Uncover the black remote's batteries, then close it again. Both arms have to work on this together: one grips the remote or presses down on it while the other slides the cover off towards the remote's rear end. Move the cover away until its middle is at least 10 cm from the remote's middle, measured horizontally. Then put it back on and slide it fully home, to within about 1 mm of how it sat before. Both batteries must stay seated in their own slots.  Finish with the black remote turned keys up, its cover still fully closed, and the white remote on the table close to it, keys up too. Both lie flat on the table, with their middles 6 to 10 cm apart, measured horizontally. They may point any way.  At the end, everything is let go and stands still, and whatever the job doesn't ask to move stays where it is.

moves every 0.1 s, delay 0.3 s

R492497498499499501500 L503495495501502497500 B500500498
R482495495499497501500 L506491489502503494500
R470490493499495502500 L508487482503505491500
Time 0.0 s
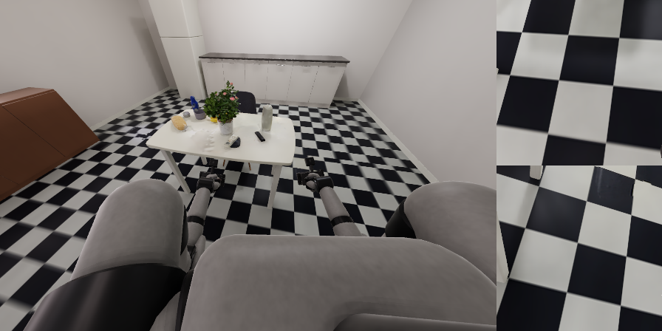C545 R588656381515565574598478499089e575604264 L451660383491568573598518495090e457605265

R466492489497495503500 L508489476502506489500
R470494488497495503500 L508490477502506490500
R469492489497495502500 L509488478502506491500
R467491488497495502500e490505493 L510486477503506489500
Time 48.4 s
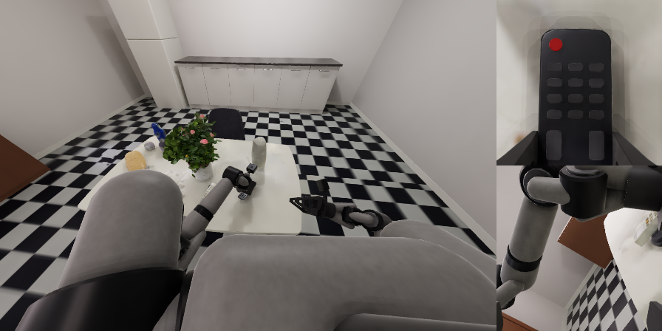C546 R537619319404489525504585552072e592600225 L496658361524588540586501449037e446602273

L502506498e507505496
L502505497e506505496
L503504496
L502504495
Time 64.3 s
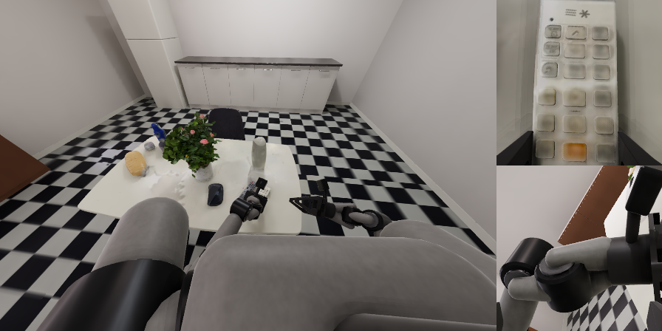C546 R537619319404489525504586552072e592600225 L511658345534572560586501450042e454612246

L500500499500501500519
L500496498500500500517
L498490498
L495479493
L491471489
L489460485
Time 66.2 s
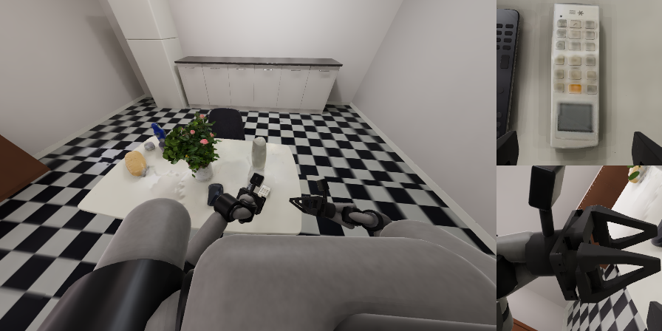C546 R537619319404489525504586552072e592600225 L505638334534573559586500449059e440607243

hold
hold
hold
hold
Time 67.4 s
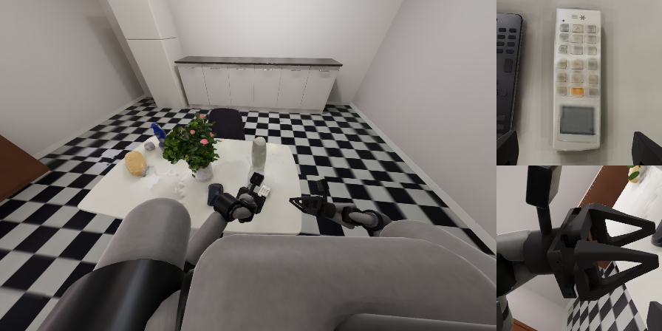C546 R537619319404489525504586552072e592600225 L505637334534573560586501449059e440607243

done
